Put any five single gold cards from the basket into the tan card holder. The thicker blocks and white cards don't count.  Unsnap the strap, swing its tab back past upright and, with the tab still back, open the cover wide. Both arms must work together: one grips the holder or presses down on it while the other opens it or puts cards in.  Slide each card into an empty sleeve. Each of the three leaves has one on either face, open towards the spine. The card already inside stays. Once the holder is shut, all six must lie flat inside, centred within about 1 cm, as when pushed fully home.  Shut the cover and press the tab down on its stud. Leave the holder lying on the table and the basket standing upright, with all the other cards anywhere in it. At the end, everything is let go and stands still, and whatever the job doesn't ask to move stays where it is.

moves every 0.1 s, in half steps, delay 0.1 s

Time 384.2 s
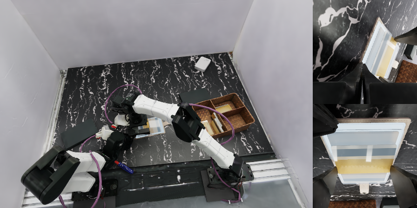C557 R480717358501600500477501597085 L466719348518557581538421548000

R487510494497502508500 L494522485488498501500
R483510494497502510500 L494522485488498501500
R485510494497502510500 L494522485488498501500
R485510494497502510500 L494522485488498501500
R485510494497500510500 L494522485488498501500
R485508494499500508500 L494522485488498501500
R487506494499500508500 L494522485488498501500
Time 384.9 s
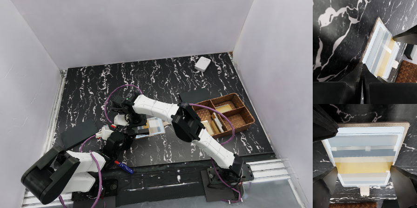C557 R480718358500600499478501598085 L466719348518557581538421548000

R487504494499500508500 L494522485488498501500
R487502494499498508500 L494522485488498501500
R488498497499498506500 L494522485488498501500
R488496497 L494522485488498501500
R488496497 L494522485488498501500
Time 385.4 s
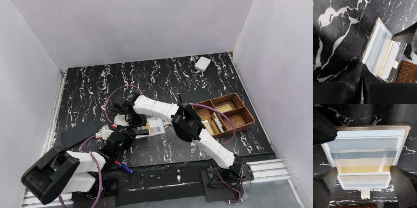C557 R479719358499600499479501598085 L466719348518557581538421548000

R490496497 L494522485488498501500
R490496497 L494522485488498501500
R490496497 L494522485488498501500
R490496497 L494522485488498501500
R490496497 L494522485488498501500
R490496497 L494522485488498501500
R490496497 L494522485488498501500
R490498497 L494522485488498501500
R494498497 L494522485488498501500
R496498498 L494522485488498501500
R496498498500498504514 L494522485488498501500
R496498498500498504506 L494522485488498501500
R496498498500498504505 L494522485488498501500
R501498494 L494522485488498501500
R501498494 L494522485488498501500
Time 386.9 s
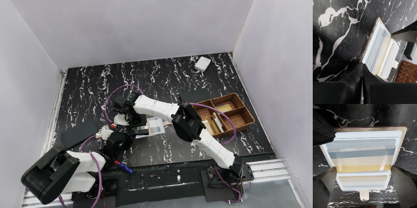C557 R479719358497600500479500598088 L466719348517557581538421548000

R501496494 L494522485488498501500
R501498494 L494522485488498501500
R501498494 L494522485488498501500
R501498494 L494522485488498501500
R501498494 L494522485488498501500
R501496494 L494522485488498501500
R500498496 L494522485488498501500
R501498494 L494522485488498501500
R501498494 L494522485488498501500
R503498494 L494522485488498501500
R502498496 L494522485488498501500
R502498496 L494522485488498501500
R503498494 L494522485488498501500
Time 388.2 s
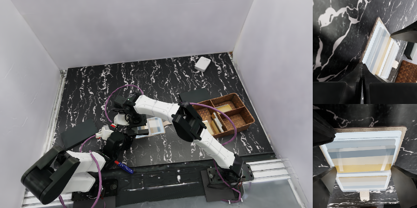C557 R479719358496600500479499598088 L466719348517557581538421548000

R502498496 L494522485488498501500
R506498497 L494522485488498501500
R508498497 L494522485488498501500
R512498497 L494522485488498501500
R516500498 L494522485488498501500
R520500498 L494522485488498501500
R524500501 L494522485488498501500
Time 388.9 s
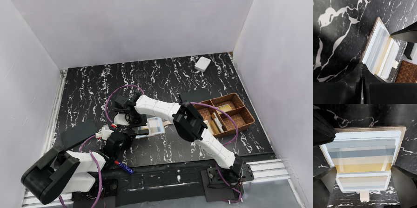C557 R479719358494600500479499598089 L466719348517557581538421548000

R524500501497500494500 L494522485488498501500
R524500499497500492500 L494522485488498501500
R524500499497500490500 L494522485488498501500
R524500499497500490500 L494522485488498501500
R524500501497500490500 L494522485488498501500
R524500501497500490500 L494522485488498501500
R524500499497500492500 L494522485488498501500
R524500499497500492500 L494522485488498501500
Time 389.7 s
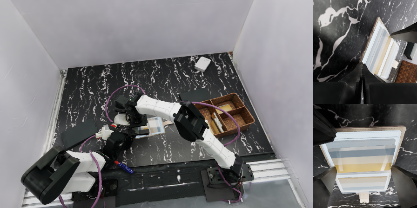C557 R479719358493600500478499598089 L466719348517557581538421548000

R524500499497502492500 L494522485488498501500
R522500498499502492500 L494522485488498501500
R520500500499504492500 L494522485488498501500
R518500500499504492500 L494522485488498501500
R518500500499504492500 L494522485488498501500
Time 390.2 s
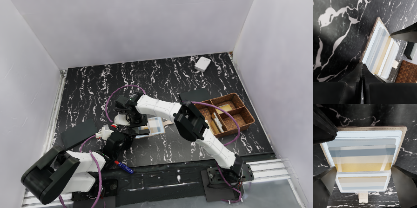C557 R479719358493600499477499597089 L466719348517557581538421548000

R518500500499504492500 L494522485488498501500
R516500502501504494500 L494522485488498501500
R514500502501504494500 L494522485488498501500
R512502501501504494500 L494522485488498501500
R512500501501504494500 L494522485488498501500
R512500501501504494500 L494522485488498501500
R510500501 L494522485488498501500
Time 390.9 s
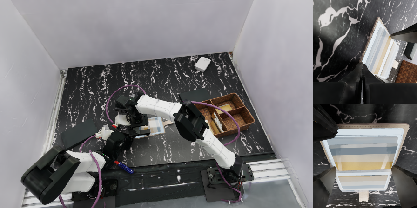C557 R481719357497600497477502597090 L466719348517557581538421548000

R497502508 L494522485488498501500
R485502512505500507500 L494522485488498501500
R483502512505500507500 L494522485488498501500
R483502512505500507500 L494522485488498501500
R485490510505500507500 L494522485488498501500
R487476509505500507500 L494522485488498501500
R489464505506500505500 L494522485488498501500
R488452503505500507500 L494522485488498501500
R487454505509514511460 L494522485488498501500
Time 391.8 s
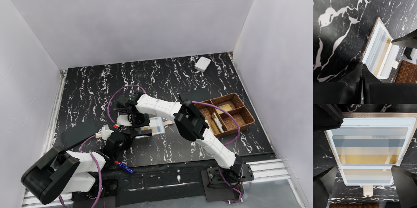C557 R483717357499600497479503598090 L466719348517557581538421548000

R487460507513530513460 L494522485488498501500
R489466509514544518464 L494522485488498501500
R487470513518550520492 L494522485488498501500
R484476518520554522495 L494522485488498501500
R479480522521556525500 L494522485488498501500
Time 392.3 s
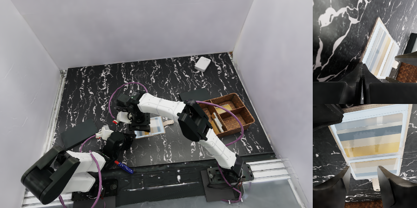C557 R483713355495600499496501600045 L466719348517557581538421548000

R477482526521558526500 L494522485488498501500
R477482526521558528500 L494522485488498501500
R475482527521560530500 L494522485488498501500
R475480529521560532500 L494522485488498501500
R474480531518560534500 L494522485488498501500
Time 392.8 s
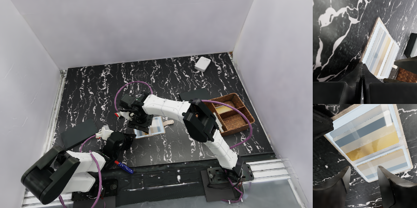C557 R483713354487599508531496595045 L466719348517557581538421548000

R472480533518560534500 L494522485488498501500
R474480533518560536500 L494522485488498501500
R474480535518560536500 L494522485488498501500
R476482536516560538500 L494522485488498501500
R474478539516560538500 L494522485488498501500
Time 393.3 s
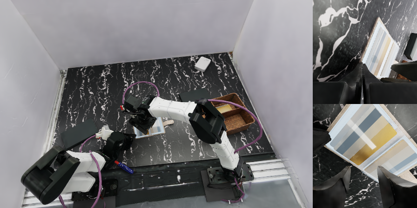C557 R482714353480597516557498582045 L466719348517557581538421548000

R474478539516560540500 L494522485488498501500
R476478540516558540500 L494522485488498501500
R478478540515558542500 L494522485488498501500
R478476540515558544500 L494522485488498501500
R475474542515558544500 L494522485488498501500
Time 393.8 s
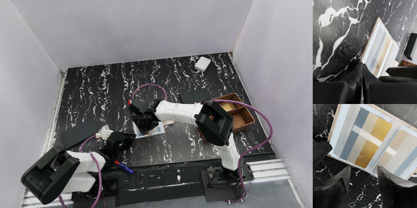C557 R482715352472593525580508559045 L466719348517557581538421548000

R475472544513558546500 L494522485488498501500
R475472546513558546500 L494522485488498501500
R479474544511558547500 L494522485488498501500
R481472546514546538500 L494522485488498501500
R479470546515532530500 L494522485488498501500
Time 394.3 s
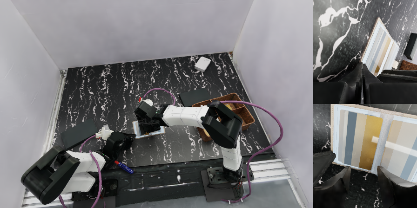C557 R482715352466588533591521536045 L466719348517557581538421548000

R479468546516522522500 L494522485488498501500
R483470542516514518500 L494522485488498501500
R490474539515512514500 L494522485488498501500
R492476539515510512500 L494522485488498501500
R492478535513508509500 L494522485488498501500
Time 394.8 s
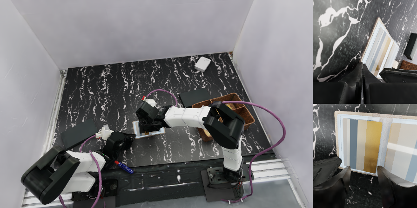C557 R480714354463585537592528529045 L466719348517557581538421548000

R493482525511506507500 L494522485488498501500
R494492513508502505500 L494522485488498501500
R498498504 L494522485488498501500
L494522485488498501500
R498502496 L494522485488498501500
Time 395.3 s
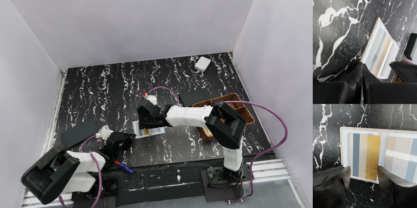C557 R479711358461581544591530527045 L466719348517557581538421548000

R500502496 L494522485488498501500
R500502496 L494522485488498501500
R500502496 L494522485488498501500
R500502496 L494522485488498501500
R500502496 L494522485488498501500
L494522485488498501500
L494522485488498501500
R500512500 L494522485488498501500
R500518502 L494522485488498501500
R498524504 L496522485488498501500
R498524502 L494522485488498501500
R496530502 L494522485488498501500
R498536502 L494522485488498501500
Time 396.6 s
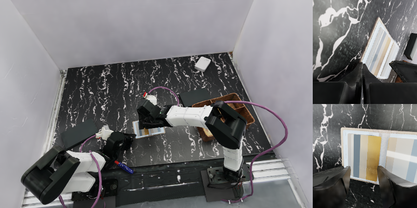C557 R479711359460580544591531527045 L466719348517557581538421548000

R498536502 L494522485488498501500
R498540502 L494522485488498501500
R500544502496500496500 L494522485488498501500
R500542502496498496500 L494522485488498501500
R502538500497498494500 L494522485488498501500
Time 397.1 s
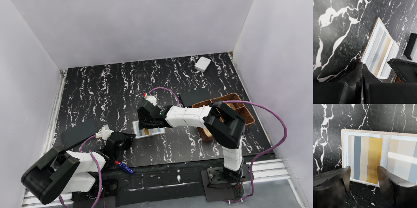C557 R478713359459580544591531527045 L466719348517557581538421548000

R502534500496498496500 L494522485488498501500
R502530500 L494522485488498501500
R502530500 L494522485488498501500
R502530500 L494522485488498501500
R502528500 L494522485488498501500
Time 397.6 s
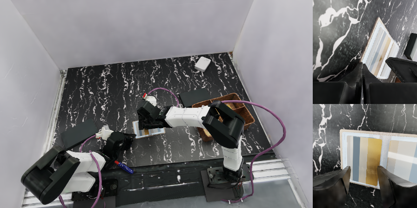C557 R478714359460580544591531528045 L466719348517557581538421548000

R502520498 L494522485488498501500
R500506498 L494522485488498501500
L494522485488498501500
L494522485488498501500
L494522485488498501500
L494522485488498501500
R496502500 L494522485488498501500
R492500499 L496522485488498501500
R488500499 L494522485488498501500
R484500498 L494522485488498501500
R480498498 L494522485488498501500
R478498498 L494522485488498501500
R474496499 L494522485488498501500
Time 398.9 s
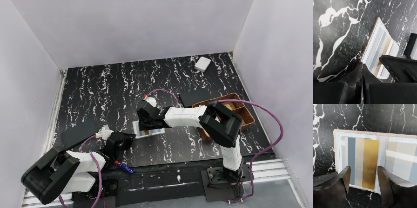C557 R479717359461581543592529528044 L466719348517557581538421548000

R472496497 L494522485488498501500
R474496497 L494522485488498501500
R476498495 L494522485488498501500
R479496494 L496522485488498501500
R481496494 L494522485488498501500
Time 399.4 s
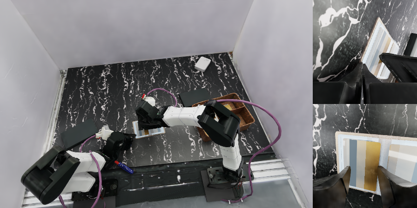C557 R478717360461582543592529528044 L466719348517557581538421548000

R481496494 L494522485488498501500
R481496494 L496522485488498501500
R481498494 L496522485488498501500
R487498494 L494522485488498501500
R490496495 L494522485488498501500
R490498495 L494522485488498501500
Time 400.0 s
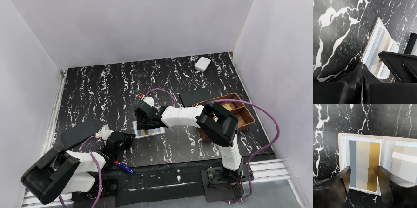C557 R476717360462581544592528527044 L466719348517557581537421548000

R492498495 L494522485488498501500
R494498495 L494522485488498501500
R494498495 L494522485488498501500
R494498495 L496522485488498501500
R494498495 L496522485488498501500
R494498495 L494522485488498501500
R494498497 L494522485488498501500
R494498497 L494522485488498501500
R494498497 L496522485488498501500
R494498497 L494522485488498501500
R494498497 L494522485488498501500
R500482498 L496522485488498501500
R504466498 L496522485488498501500
R510434501 L494522485488498501500
R514404502 L494522485488498501500
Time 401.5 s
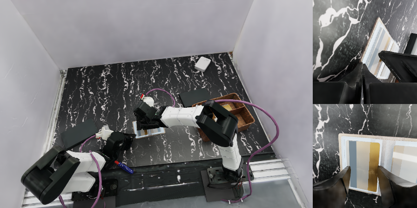C557 R476717360462582544592528526044 L466719348517557581537421548000

R547404515503488490507 L496522485488498501500
R573408528506478483507 L496522485488498501500
R577424531508478483506 L494522485488498501500
R599446537507474473500 L496522485488498501500
R612458539506468466500 L496522485488498501500
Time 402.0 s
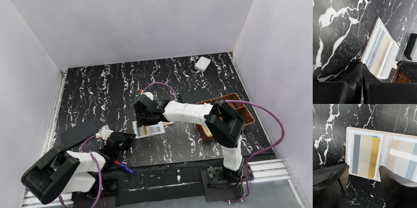C557 R479707360461584539590526534051 L466719348517557581537421548000

R597462529505470470500 L494522485488498501500
R606454528505466472500 L494522485488498501500
R610448526507460473500 L496522485488498501500
R596448523506464479500 L496522485488498501500
R604448524504462478500 L494522485488498501500
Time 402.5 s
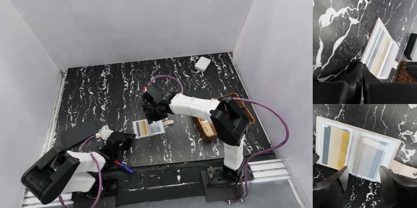C557 R494706365468590531585513551051 L466719348517557581537421548000

R608448520505458476500 L496522485488498501500
R595454513502462480500 L496522485488498501500
R603452511502458480500 L496522485488498501500
R608450508500454480500 L496522485488498501500
R594454504502460484500 L496522485488498501500
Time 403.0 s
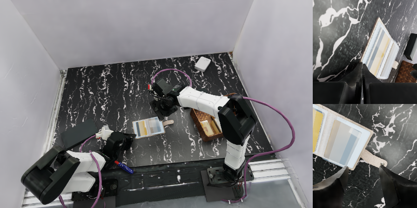C557 R506704367472593523574506567051 L466719348517557581537421548000

R604452505500458486500 L496522485488498501500
R609454500500452486500 L496522485488498501500
R591458496499460488500 L496522485488498501500
R599460493497456490500 L496522485488498501500
R602462485497450492500 L496520485488498501500
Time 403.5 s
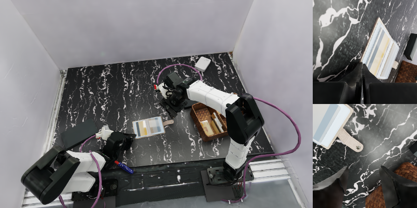C557 R518701370473595516560504580051 L466719348517557581537421548000

R613462480494442495500 L496520485488498501500
R621462477494438497500 L496522485488498501500
R618468467492436499500 L496522485488500501500
R612478454490432501500 L496522485488500501500
R605488443489432505500 L496522485488500501500
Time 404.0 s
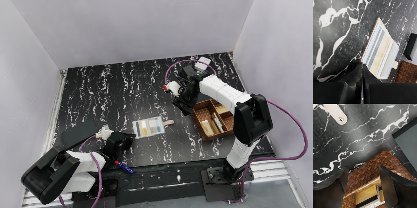C557 R533697372470595507536505593051 L466719348517557581537421548000

R600490437491432511500 L496522485488500501500
R592490434494434517500 L496522485488500501500
R582488435496434522500 L496522485488500501500
R570490433499436526500 L496522485488500501500
R560492430501438528500 L496522485488500501500
